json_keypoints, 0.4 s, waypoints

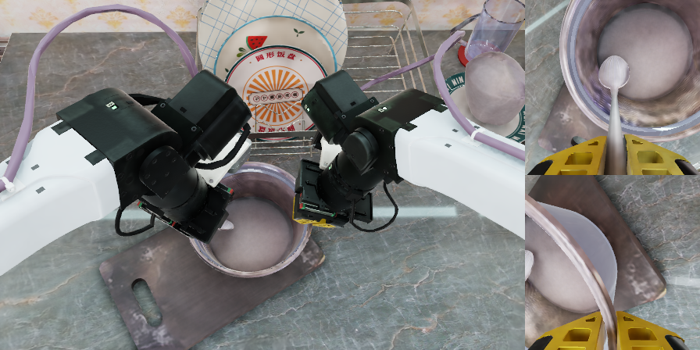R 295 -58 99, 3 34 -94, -9 -94 -34, 5. L 266 85 166, 24 -10 -97, -51 -86 -4, 9. Camera -9 5 707, 52 0 -85, 0 -100 0
{"right": {"points": [290.9, -98.5, 211.8, 295.9, -45.9, 103.3, 293.7, -69.4, 94.7]}, "left": {"points": [237.6, 96.3, 282.1, 258.7, 72.3, 165.5, 273.5, 97.3, 166.7]}}

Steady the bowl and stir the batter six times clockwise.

{"right": {"points": [291.1, -98.3, 211.5, 296.2, -47.4, 102.5, 294.5, -66.1, 95.5]}, "left": {"points": [247.8, 55.5, 281.7, 270.6, 31.3, 165.9, 281.3, 48.2, 166.2]}}
